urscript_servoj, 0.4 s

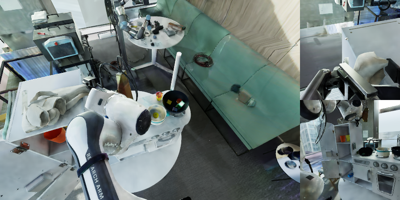R joints 12 -2 -6 -98 61 153 -148, 736 104 825, 82 47 -32, -36 0 -93, 64. Camera 298 -18 1284, 53 -19 -82, -33 -94 0
servoj([0.2076, -0.0299, -0.1092, -1.7087, 1.0600, 2.6685, -2.5855])
rq_move(70)

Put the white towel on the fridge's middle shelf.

servoj([0.2131, -0.0211, -0.1122, -1.6929, 1.0624, 2.6669, -2.5867])
rq_move(246)
